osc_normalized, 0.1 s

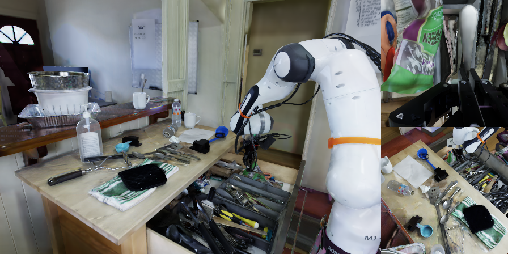R 452 -327 -70, -4 0 -100, -10 100 0, 8. Camera 15 626 464, 64 -71 -30, -74 -67 2

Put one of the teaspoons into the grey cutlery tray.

[-0.001, -0.002, -0.059, 0.000, 0.000, 0.000, 0.99]
